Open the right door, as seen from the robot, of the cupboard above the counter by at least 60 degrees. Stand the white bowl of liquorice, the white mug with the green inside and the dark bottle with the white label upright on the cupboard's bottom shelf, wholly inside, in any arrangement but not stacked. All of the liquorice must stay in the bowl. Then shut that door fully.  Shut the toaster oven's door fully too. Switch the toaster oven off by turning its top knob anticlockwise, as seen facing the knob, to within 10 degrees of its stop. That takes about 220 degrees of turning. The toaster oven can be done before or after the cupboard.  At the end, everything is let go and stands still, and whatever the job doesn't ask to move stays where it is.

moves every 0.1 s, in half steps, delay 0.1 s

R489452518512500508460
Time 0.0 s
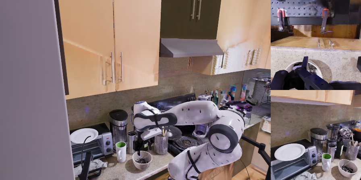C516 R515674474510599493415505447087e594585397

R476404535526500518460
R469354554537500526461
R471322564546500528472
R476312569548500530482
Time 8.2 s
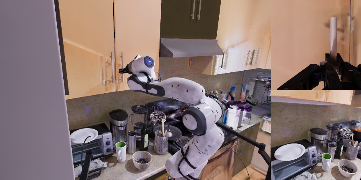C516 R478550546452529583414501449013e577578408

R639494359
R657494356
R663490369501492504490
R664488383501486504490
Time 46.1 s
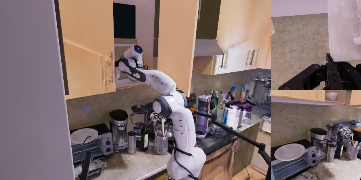C516 R461546595450543576415491449014e549582463

R504508499498500498513
R513478481
R520448466500500500500
R537444447498500498500
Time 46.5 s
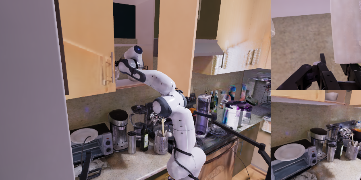C516 R461546596451543576414491449033e549582463

R550446430497500496500
R577464401499500494500
R601480376499498494500
R627492349501498492500
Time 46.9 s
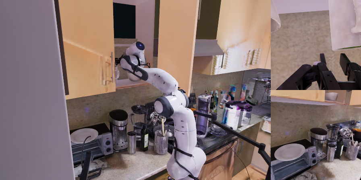C516 R467539588451543576414492450033e554579456

R646498331504496491500
R651510324504496491500
R649524325504494491500
R629558350502500489500
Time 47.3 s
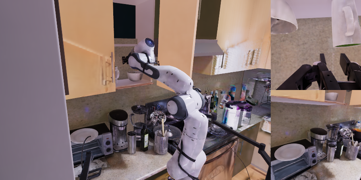C516 R485536569453544577414496450033e567574436

R609584374498506490500
R582624414494520489500
R561648444492530489500
R539674469490542492500
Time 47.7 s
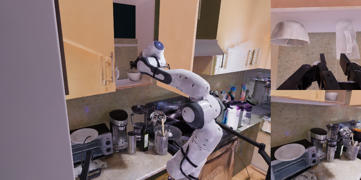C516 R498549557462550578410499457033e576575418

R530688484491550494500
R530694486493552497500
R534692484495552497500
R542688476500546498500
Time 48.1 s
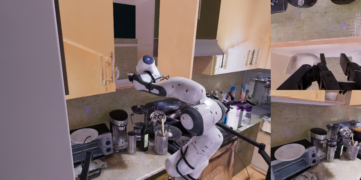C516 R499574557481556581403501477033e572576410

R547684469502544498500
R552680462506538499500
R553678458508536499500
R557674455512532498500
